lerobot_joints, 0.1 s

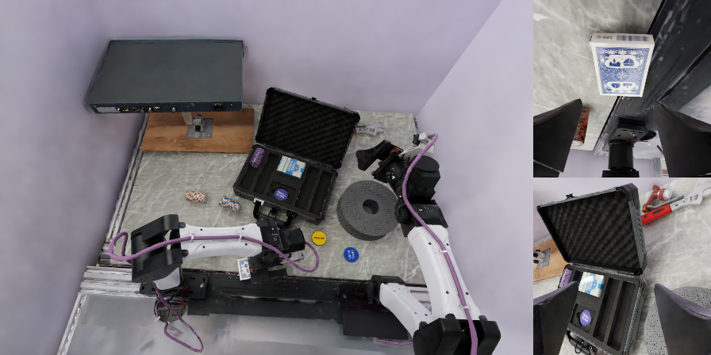R joints 1 60 47 -7 -8 28, 356 -259 261, 93 16 -33, -2 -88 -48, 87. L joints -73 97 64 -59 0 1, 74 68 70, -1 3 -100, -96 -28 0, 84. Camera -86 30 956, 46 1 -89, 6 -100 2
{"right_j1.pos": 0.6, "right_j2.pos": 60.5, "right_j3.pos": 47.5, "right_j4.pos": -6.8, "right_j5.pos": -8.1, "right_j6.pos": 27.8, "right_grip.pos": 100, "left_j1.pos": -73.0, "left_j2.pos": 97.0, "left_j3.pos": 63.7, "left_j4.pos": -58.6, "left_j5.pos": -0.3, "left_j6.pos": 0.7, "left_grip.pos": 96}

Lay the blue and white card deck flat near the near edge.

{"right_j1.pos": 0.6, "right_j2.pos": 60.5, "right_j3.pos": 47.5, "right_j4.pos": -6.8, "right_j5.pos": -8.1, "right_j6.pos": 27.8, "right_grip.pos": 100, "left_j1.pos": -73.1, "left_j2.pos": 96.9, "left_j3.pos": 63.6, "left_j4.pos": -57.9, "left_j5.pos": -0.1, "left_j6.pos": 0.8, "left_grip.pos": 97}
